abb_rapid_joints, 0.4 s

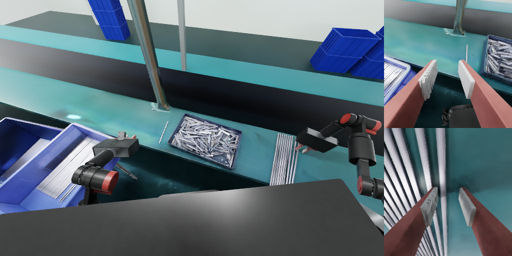R joints 125 -44 -82 -47 31 95 3, 395 -698 19, 0 0 -100, -61 -79 0, 29. L joints -71 -101 134 -137 40 77 -15, 469 263 191, 78 -9 -61, -10 -99 1, 30. Torso joints 567. Base. Head -6 54. Camera 106 -7 743, 58 -5 -81, -9 -100 0
T_ROB_R: MoveAbsJ [124.5,-43.9,-82.2,-47.4,31.1,95.0,3.5], vmax, fine, tool0;
T_ROB_R: g_MoveTo 29.5;
T_ROB_L: MoveAbsJ [-71.5,-101.0,133.6,-137.2,40.4,77.3,-14.7], vmax, fine, tool0;
T_ROB_L: g_MoveTo 30.1;
Set_torso [567.4];
Set_base [0.0,0.0,0.0];
Set_head [-5.6,54.3];

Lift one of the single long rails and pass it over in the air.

T_ROB_R: MoveAbsJ [124.6,-44.1,-82.2,-46.8,31.0,94.4,3.2], vmax, fine, tool0;
T_ROB_R: g_MoveTo 30.0;
T_ROB_L: g_MoveTo 29.7;
Set_head [-5.6,54.2];
